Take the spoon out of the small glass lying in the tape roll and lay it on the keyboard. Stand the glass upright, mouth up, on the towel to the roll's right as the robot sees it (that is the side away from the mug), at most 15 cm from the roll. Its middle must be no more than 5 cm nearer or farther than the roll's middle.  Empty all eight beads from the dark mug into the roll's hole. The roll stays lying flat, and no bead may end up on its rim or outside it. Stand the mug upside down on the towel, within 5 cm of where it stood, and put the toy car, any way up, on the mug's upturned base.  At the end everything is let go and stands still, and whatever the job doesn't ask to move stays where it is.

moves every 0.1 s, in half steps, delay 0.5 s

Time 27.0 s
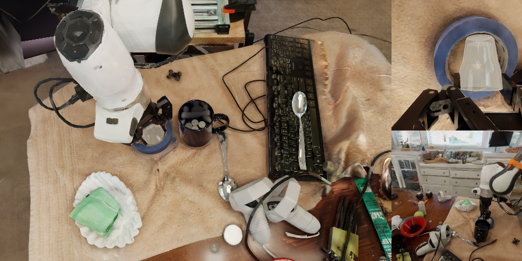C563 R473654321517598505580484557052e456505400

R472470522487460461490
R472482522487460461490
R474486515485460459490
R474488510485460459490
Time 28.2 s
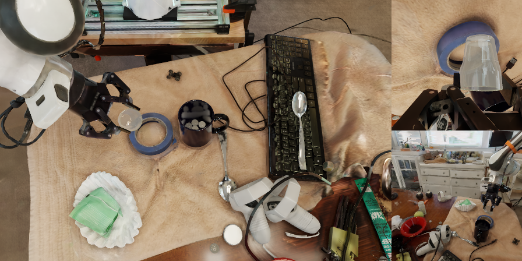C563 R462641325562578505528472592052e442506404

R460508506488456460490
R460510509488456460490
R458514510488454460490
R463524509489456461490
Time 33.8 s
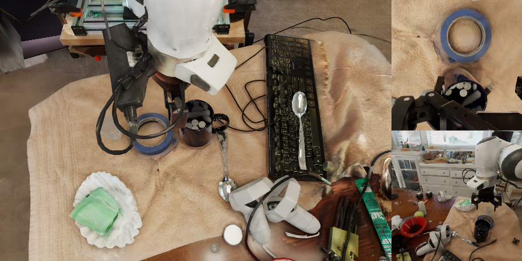C563 R486627326480598507480489597087e463498414

R568518498487508549500
R568524498490508549500
R565530498490508549500
R561538496490508549500
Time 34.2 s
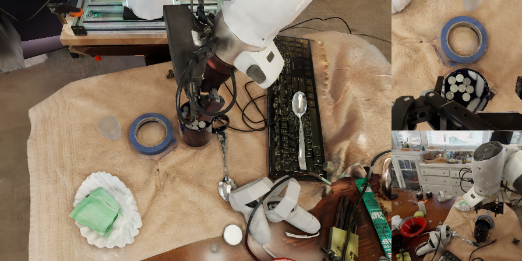C563 R494625328453588499484492598087e468501409

R544536495494506535500
R533544495495506531500
R522544494496506528500
R516540494497506527500
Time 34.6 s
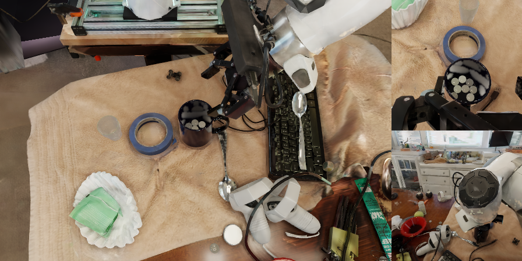C563 R504625329431572494488496599087e475509397

R514534498497504521500
R508532500499502514500
R500528500501502510500
R493524501501502507500
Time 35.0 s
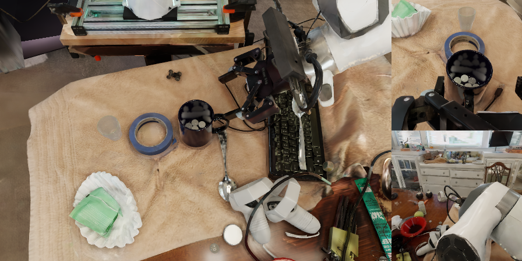C563 R510629329418557493491500600087e486521387

R489524499501502507500
R489524502502500506500
R491524502
R496518504
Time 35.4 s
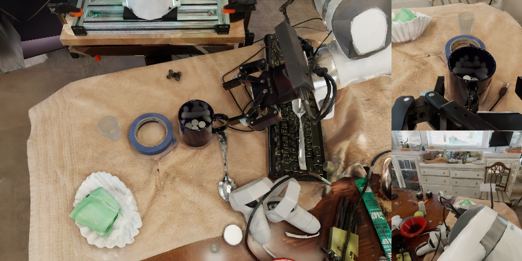C563 R511633329414550493492501600087e491527383

R497514505
R498510504
R498508504
R498508504
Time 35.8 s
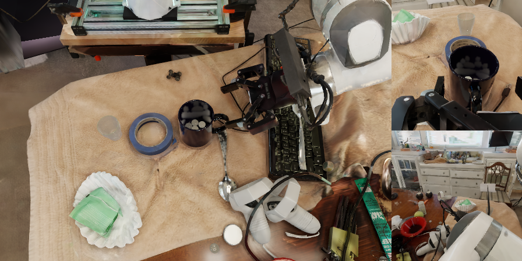C563 R510635328413548494493500600087e492529382

R498508504
R500508506
R500506506
R500504503
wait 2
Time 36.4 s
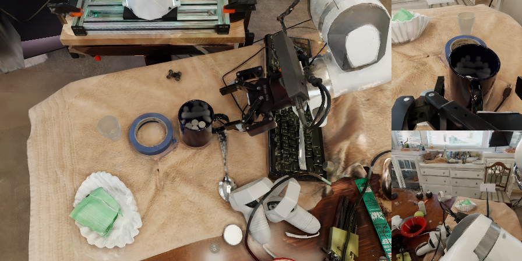C563 R510636328412548494493500600087e492530382

hold
hold
hold
R482510500500502500500
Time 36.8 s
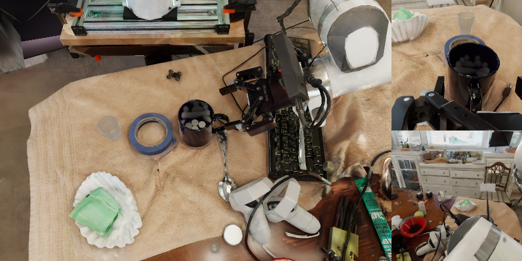C563 R509637329412547493493500600087e492531382

R465518499
R449528497
R443534500500502497500
R446534497
R453528496
R462522496
R470516497495498497500
R475514499495498497500
R477512499495498497500
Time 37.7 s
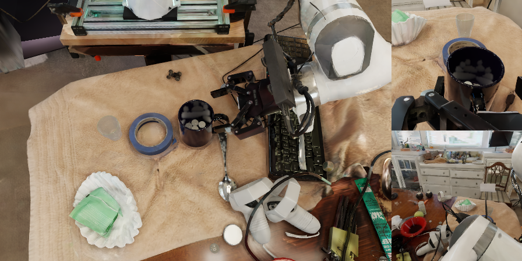C563 R503640328411546496495498600087e491531381

R477512499495498497500
R476512497495498497500
R480510496495498497500
R485508498495496497500
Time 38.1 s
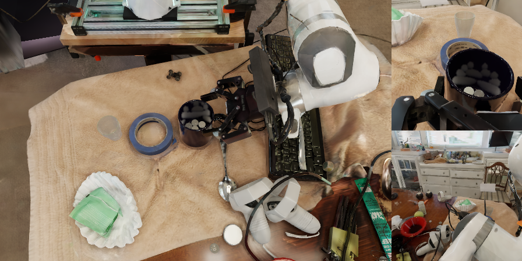C563 R498643328411546498496497600087e489531380

R490506498495496497500
R494504500495496497500
R494504500493496495500
R496502498493496495500
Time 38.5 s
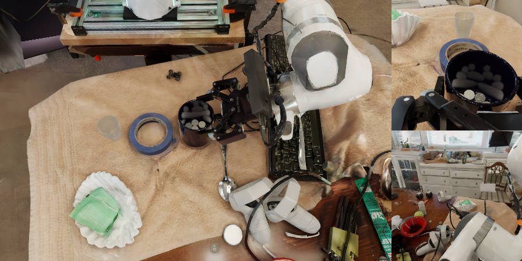C563 R496644328411546498497497600087e488531379

R494500500495498497500
R496496501
R499496501
hold
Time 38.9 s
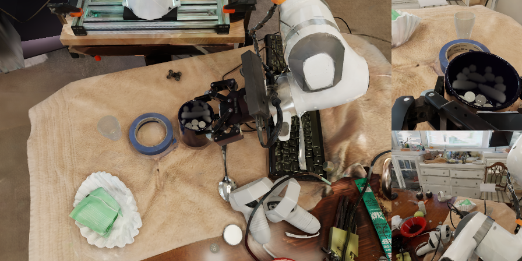C563 R495645328411546498496498600087e487531379

hold
hold
hold
hold
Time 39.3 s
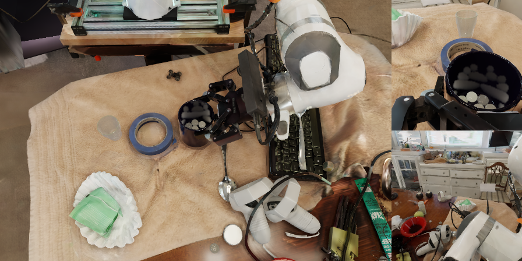C563 R494645327412547496496500600087e487530380

hold
hold
R500502500500500500460
R500502500500500500460
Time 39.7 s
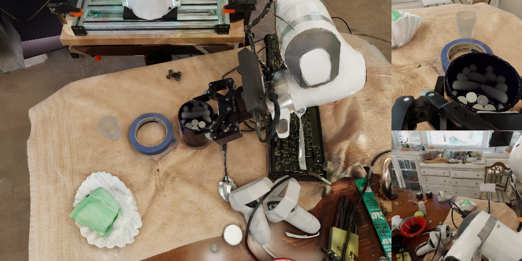C563 R494645328412547496495500600087e486529380

R500502500500500500460
R500502500500500500460
R500502500500500500460
hold
R501488499502500496490
R500472497502500490490
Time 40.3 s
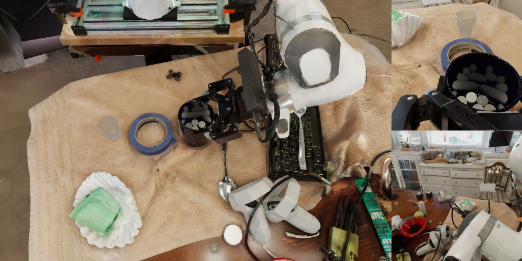C563 R494645328412547496495500600083e486529380

R499468496503502476490
R496464493502502463490
R492464494504502451490
R486464496505502445490
R480464502506500444490
R475464509505500445490
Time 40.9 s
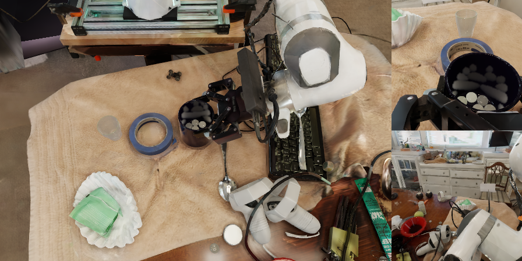C563 R495645327415552496496501600083e482526381

R472466514505500445490
R472470517505500445490
R471474515503498446490
R470476511503498446490
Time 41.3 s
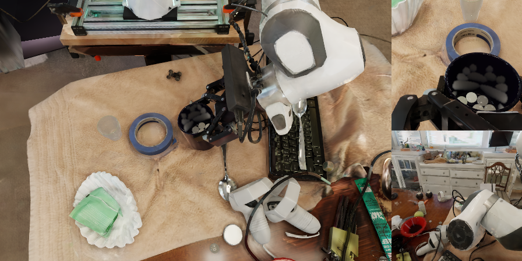C563 R494644324433574498498502600083e472517387

R471478510500498446490
R471480507500498446490
R474482504497498446490
R477482502497496449490
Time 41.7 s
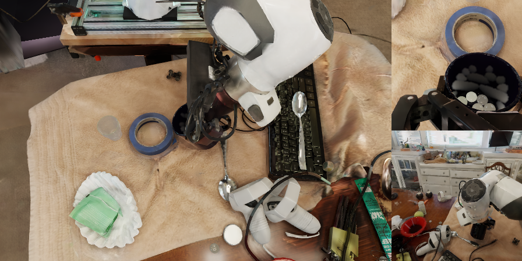C563 R492644324454589500500500600083e464509394

R483482499496496463490
R486482496495496467490
R492484494495496467490
R495486491495496467490
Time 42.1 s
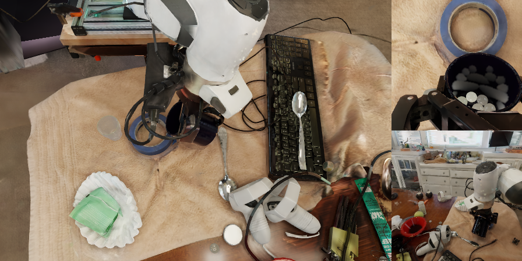C563 R488645326481598502501498600083e457504402

R491486490495498470490
R489488488494498473490
R496486487495498480490
R502486485495496488490
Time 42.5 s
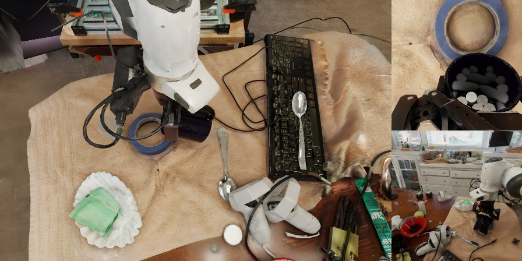C563 R485646327501600502500498600083e453502406

R509486484496496493490
R512486484496496496490
R512486484496498496490
R509486484496498496490
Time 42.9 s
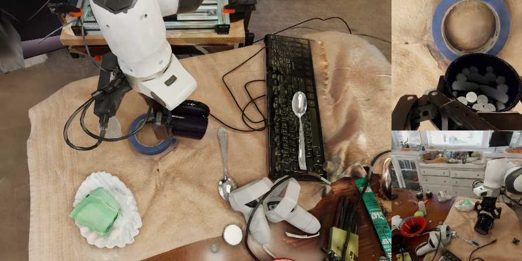C563 R483646327515599502501498600083e450502408

R507486483
R504488486
R501490489
R499494493
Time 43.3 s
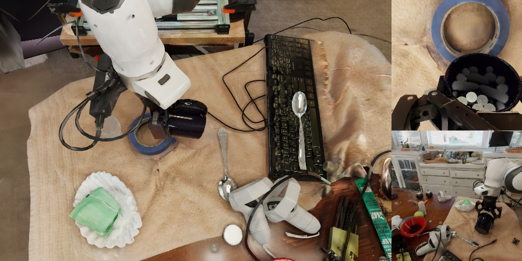C563 R483646327516599502500498600083e449502408

R499496499
hold
hold
hold
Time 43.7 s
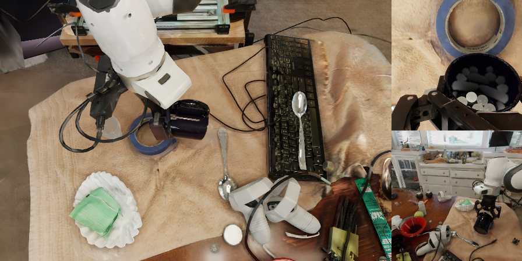C563 R484645326518598500499500600083e449502408

R498500504
R500500506
R500500506
R500500506
R498502504
R497502505
R497502505
R497502503
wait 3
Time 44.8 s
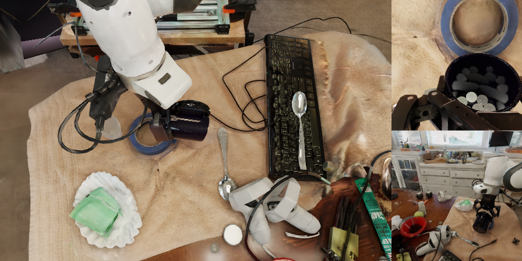C563 R484644325518598500499500600083e450502409

R494504500500500492490
R492506500500500482490
R487510501499500469490
R485512498499500460490
R488514495498500453490
R495514491499498450490
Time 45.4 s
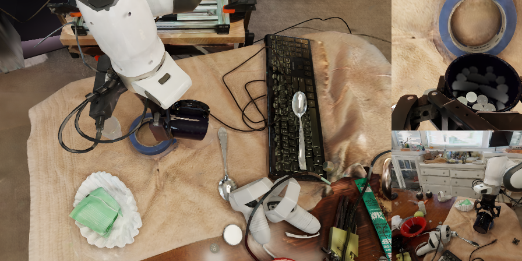C563 R484644326519598501499500600083e449502409

R502510487497498449490
R509504484497498449490
R514496480497500452490
R516492475497500457490
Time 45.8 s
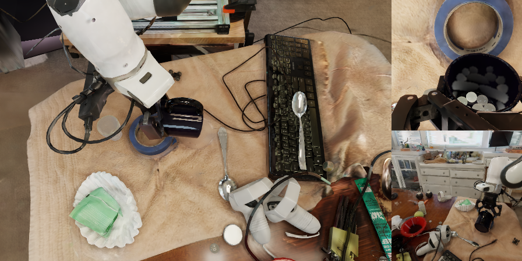C563 R480645327531595501500499600083e444503409

R516488473497500460490
R517486474495500464490
R517484474496500466490
R513482475496500469490
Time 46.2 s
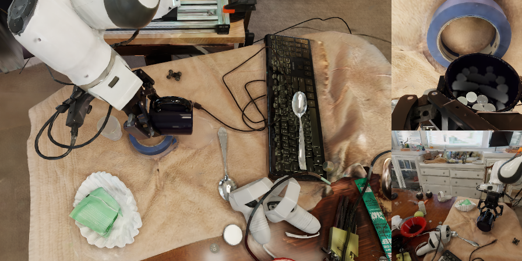C563 R477648329548588502499498600083e431507408

R511482477496500469490
R510482475496500469490
R508482476495500470490
R508482476495502470490
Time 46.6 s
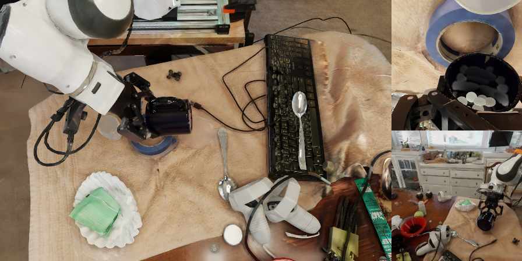C563 R477648328560580502499498600083e421513408

R507484478495502470490
R505484479495502470490
R505484479495500470490
R503484479495500470490
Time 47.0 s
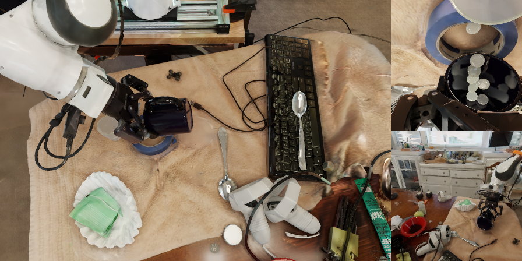C563 R477648328566575503499497600083e416516408

R501484477495502470490
R500486479496502469490
R500486479496502469490
R498488480496502469490
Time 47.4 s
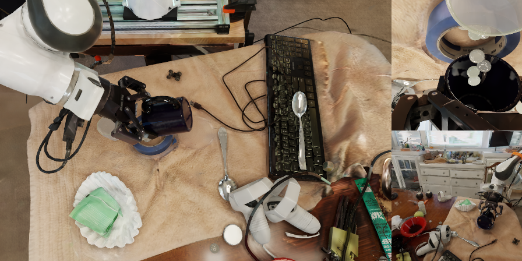C563 R477648328573568502499498600083e410520409

R500488479495502470490
R500488482496502471490
R501486480496502477490
R502486482497502481490
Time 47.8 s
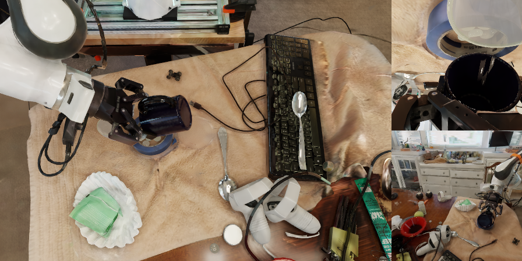C563 R476647328579561503498498600083e405525410

R502486482495502486490e470536508
R502486485495500488490e475530509
R502486487495500488490
R502488487495500491490
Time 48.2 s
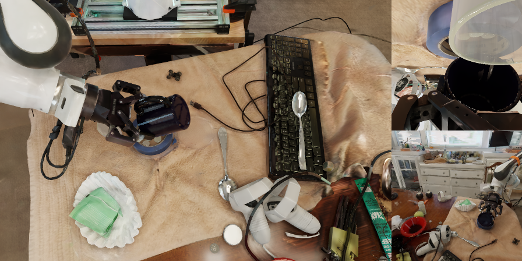C563 R476647327584554502499498600083e401529410

R502490490496500493490
R502494496
hold
hold
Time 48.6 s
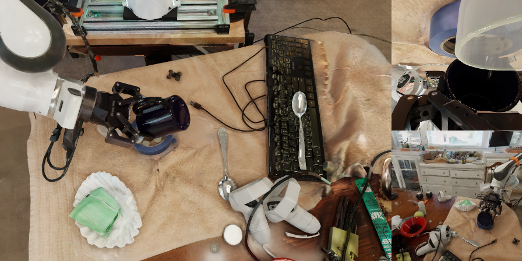C563 R476647327586551502499498600083e399532410

R501502504
R500502503
hold
hold
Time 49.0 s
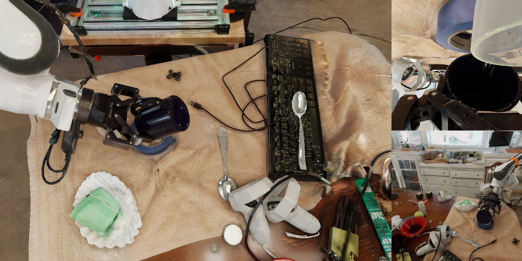C563 R476645325588547500500500600083e397534411

hold
hold
hold
hold
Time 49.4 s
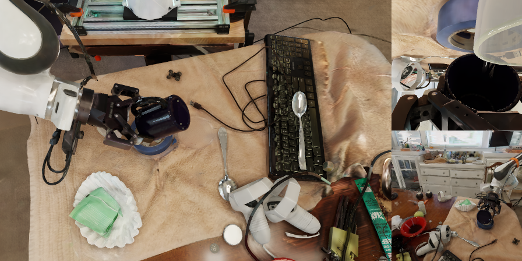C563 R476645325588548501499501600083e397535411

R505500503501498510490
R514498504502496517490
R528494504501492531490
R539494505500490543490
R546500507497488554490
R551506509494486559490
R549514513494486562490
R543518512492486560490
R526532509491488556490
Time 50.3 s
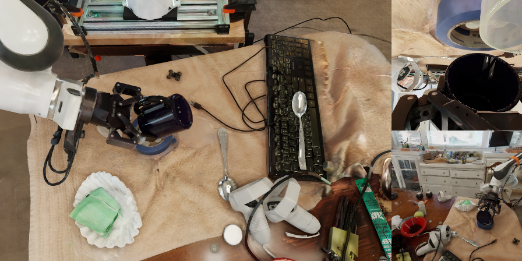C563 R479644325585553504496500600083e401531410

R511542503490492546490
R496548498491496538490
R488544495491498529490
R485540492492502521490
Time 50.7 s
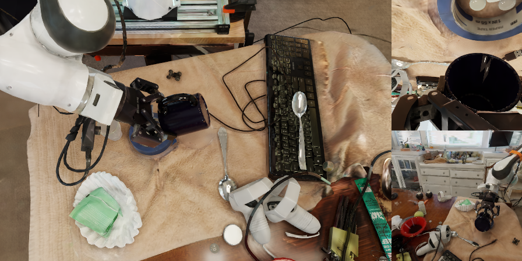C563 R491644327566574511485499599083e416519404

R485534489492502515490
R485530489492504509490
R488528489494504508490
R491528490494504508490
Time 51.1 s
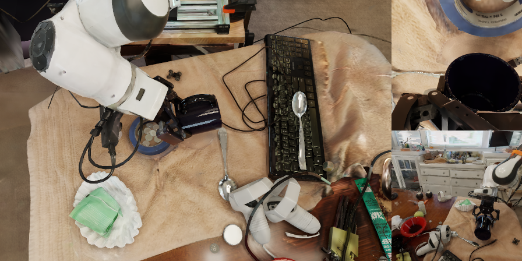C563 R493649329553584513480498598083e426514401

R494528490494504505490
R498524489494504505490
R499518487494504502490
R499516487494504502490
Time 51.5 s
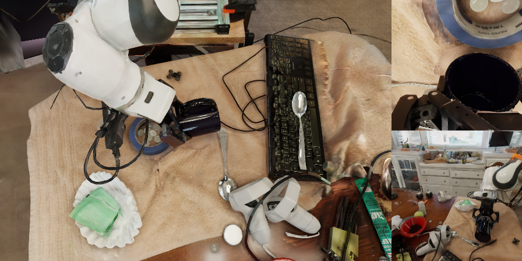C563 R492652329549586512479498598083e429514398

R499514487494504502490
R499512487494506502490
R499512487494506502490
R500510492496504501490
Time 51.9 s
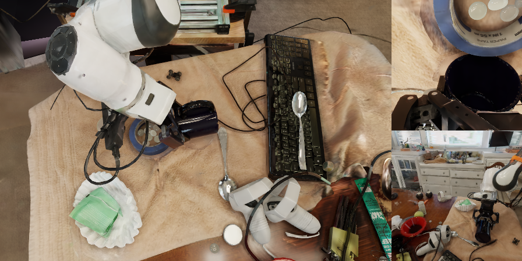C563 R492654329548587513479497598083e430514398

R500508494
R500506497
hold
hold
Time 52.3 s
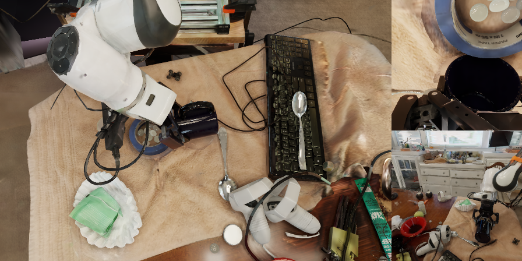C563 R491655328547588511480499598083e430515397

hold
hold
hold
hold
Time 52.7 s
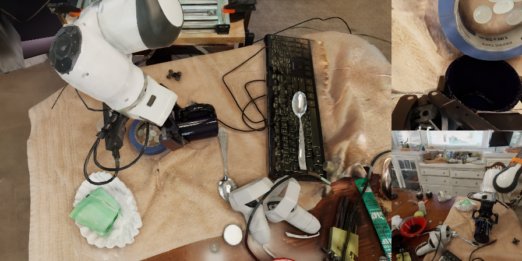C563 R492656328547588510481499598083e430515397

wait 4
R499502499499500499514
R499502499499500499505
R496494498497500508505
R494486500496500517500
R494470505497498532500
R493454507493498546500
R492444509492498558500
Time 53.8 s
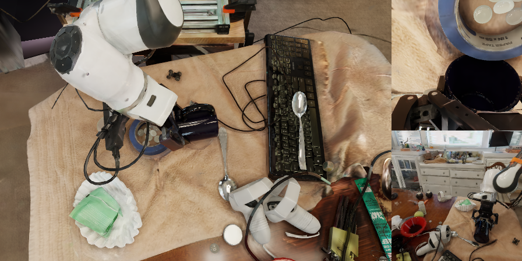C563 R492656327547588509481500598087e430515396

R492438512491500565500
R492438515488500567500
R490440519489502566500
R489444523491504565500
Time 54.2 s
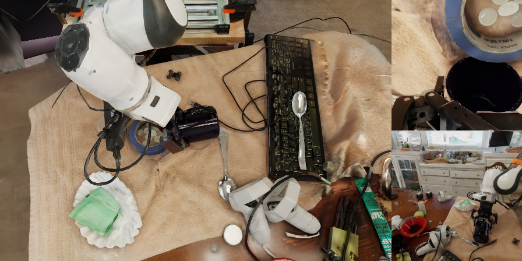C563 R492656326540591507481500598087e436513397

R486448523491504565500
R486452520491506565500
R489454512491506565500
R494456508491506565500
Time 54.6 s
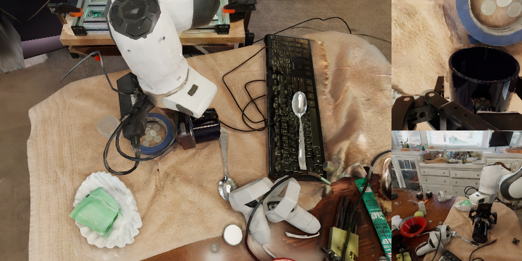C563 R495649325508600500479501598087e453505401

R497460503489506563500
R501466501491506562500
R503474500491508556500
R501482499495508545500
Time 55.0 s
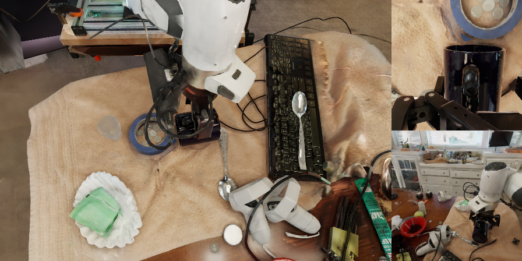C563 R497646328483598495478501598087e462503404

R500486497495508539500
R496486496496506538500
R497484497495506539500
R500482500496506538500
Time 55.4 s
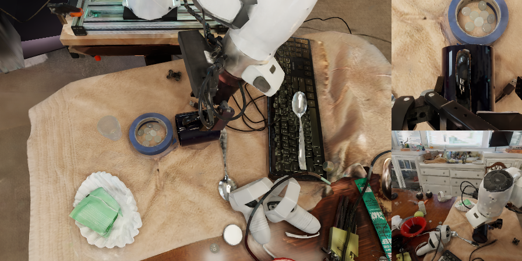C563 R499641329455589489478501598087e469504403

R503482500495506537500
R497482500497506527500
R493484498498508518500
R487482498499508511500
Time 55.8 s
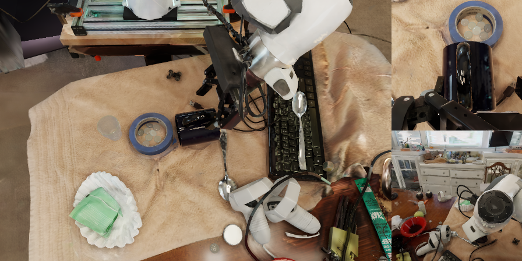C563 R501641329440578486478501598087e475509397

R483480499501508510500
R483478502501506510500
R484478503501506510500
R488482505501504507500
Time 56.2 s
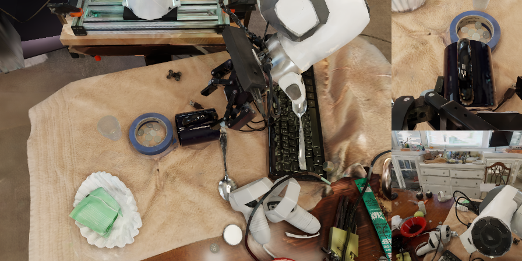C563 R503641329432572484478500598087e478512394

R494488505
R498494507
R501496507
R502498506
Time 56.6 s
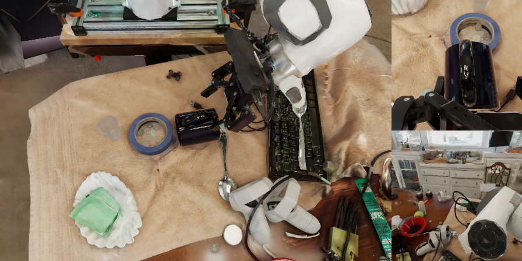C563 R501640329430570485480500598087e479513393

R502500506
R501500504
hold
hold
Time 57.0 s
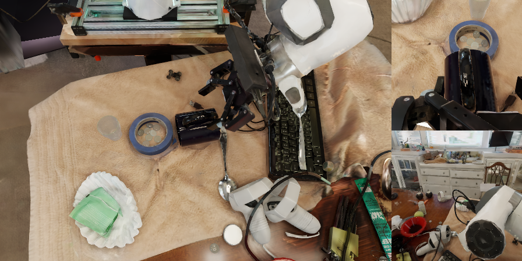C563 R501639329429569486480500598087e479513393

hold
hold
hold
hold
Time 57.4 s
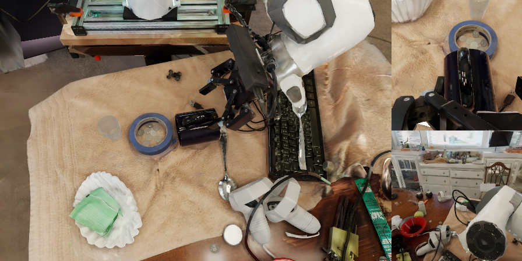C563 R501639329429569486480500598087e479513393

R499500499501500499460
R500500500501500499460
R500500500500500500460
R500500500500498500460
